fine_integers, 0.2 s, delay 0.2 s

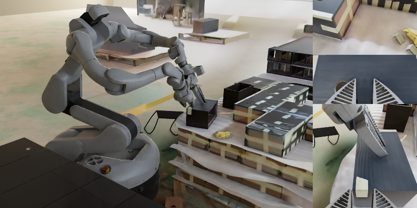R 482 167 138, 3 71 -71, 100 -5 0, 33. L 534 296 128, 51 -3 -86, -5 -100 0, 25. Camera 970 -1732 861, -32 88 -34, 94 34 0
48225,16722,13774,-18095,-17172,-7474,3298,53381,29591,12830,30147,-825,8256,2543

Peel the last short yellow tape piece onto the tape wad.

48135,17490,12868,-18124,-17120,-7446,3436,53226,29473,12633,30155,-857,8168,2644
